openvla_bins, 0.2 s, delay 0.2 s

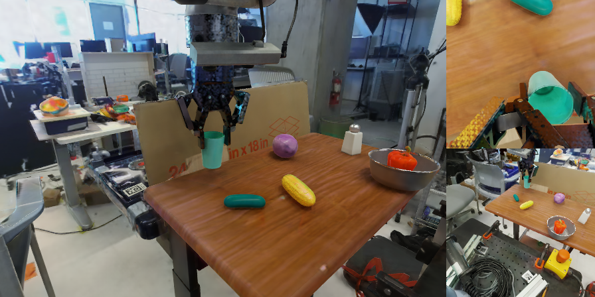R -17 -14 502, 1 94 35, -92 15 -36, 49. Camera 253, -1 -94 -35

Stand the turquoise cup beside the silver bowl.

128 128 128 128 128 128 26
